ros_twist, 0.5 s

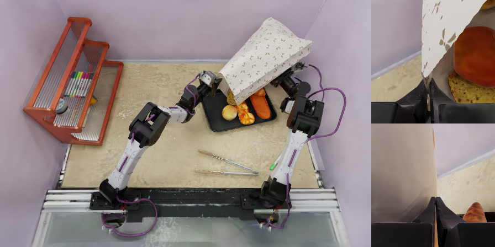R 573 -367 139, 81 56 18, 37 -24 -90, 0. L 520 -140 148, 68 -71 20, -72 -69 2, 4. Camera -155 24 977, 47 -1 -88, -1 -100 0

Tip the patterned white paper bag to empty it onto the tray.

right_twist: {linear: {x: 0.001, y: -0.001, z: -0.003}, angular: {x: 0.00, y: 0.00, z: -0.01}}
right_gripper: {position: 0.000}
left_twist: {linear: {x: 0.004, y: 0.005, z: 0.000}, angular: {x: 0.00, y: 0.00, z: 0.00}}
left_gripper: {position: 0.000}
